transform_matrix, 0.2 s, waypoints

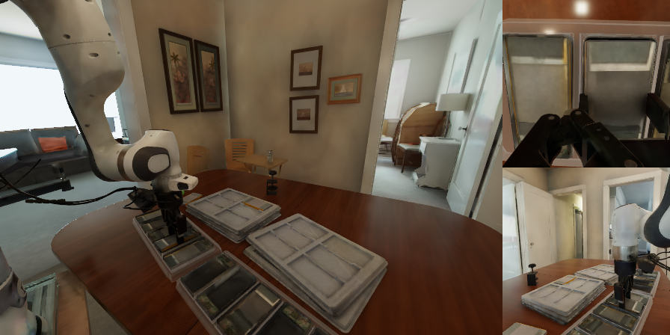R 374 101 33, -1 -6 -100, -3 100 -5, 61. Camera 181 -494 438, 64 72 -29, 74 -67 -2
matrix: -0.999 -0.031 -0.009 0.374 -0.030 0.998 -0.055 0.101 0.011 -0.055 -0.998 0.033; gripper: 0.061

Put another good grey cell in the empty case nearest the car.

matrix: -0.999 -0.034 -0.007 0.372 -0.034 0.998 -0.059 0.101 0.009 -0.059 -0.998 0.036; gripper: 0.044
